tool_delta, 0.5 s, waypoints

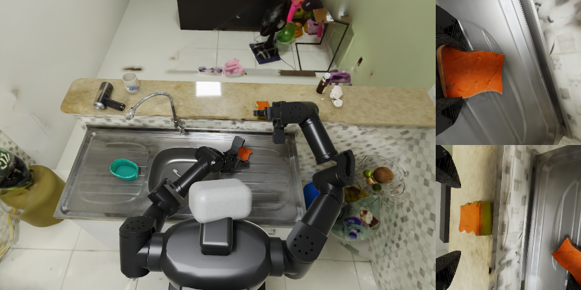R 238 968 857, -6 74 67, -100 0 -8, 92. L 126 1233 757, 37 75 55, 84 -1 -54, 67. Camera 1349, 0 82 57, 100 0 0

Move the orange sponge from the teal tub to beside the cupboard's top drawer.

R501499500500500500500 L499497501501500501495
